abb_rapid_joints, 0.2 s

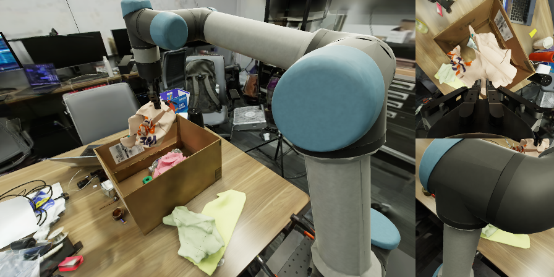R joints -190 -69 60 -87 -92 -51, 675 11 484, 10 -5 -99, 65 -75 10, 10. Camera 170 406 765, 48 -65 -59, -83 -56 -5
MoveAbsJ [-189.7,-69.3,60.1,-87.0,-92.2,-50.7], vmax, fine, tool0;
g_MoveTo 9.8;

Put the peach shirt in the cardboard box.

MoveAbsJ [-189.5,-68.1,59.1,-87.3,-92.6,-50.3], vmax, fine, tool0;
g_MoveTo 0.1;
